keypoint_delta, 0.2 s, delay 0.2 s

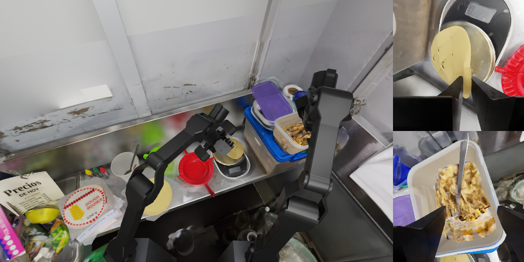R 374 505 391, 42 86 30, 9 29 -95, 60. L 84 675 448, 37 90 25, -72 44 -53, 7. Camera 814, -2 79 62, 100 3 0

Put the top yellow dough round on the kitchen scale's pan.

R500500500500499504500501496 L492562494499499498489507491
